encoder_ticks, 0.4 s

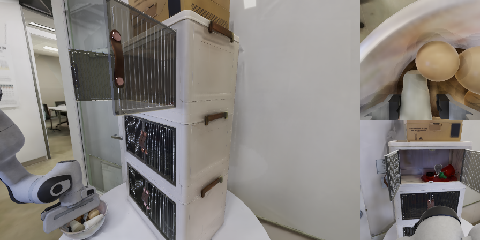R joints 70 61 -24 -114 46 153 -22, 377 299 44, -11 -19 -98, 97 -21 -7, 42. Camera 82 -322 629, 90 40 -20, 41 -91 1
2846,2745,1780,746,2575,3784,1794,42

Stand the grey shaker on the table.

2858,2745,1772,737,2583,3789,1786,44
